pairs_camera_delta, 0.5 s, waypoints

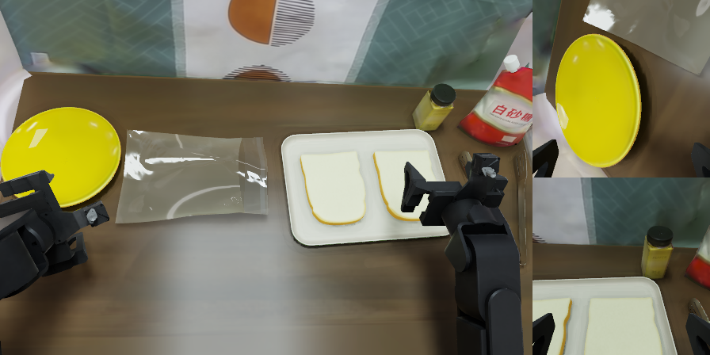R 276 -13 717, -8 -69 72, 100 -1 9, 99. L -315 47 691, -2 -31 95, 30 90 30, 99. Camera 760, 8 -42 -90

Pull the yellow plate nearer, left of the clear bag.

R: position x=+0 y=+0 z=+0 | L: position x=-2 y=+2 z=+27 rotation rx=-0.2 ry=-0.1 rz=-0.1 grip=-57
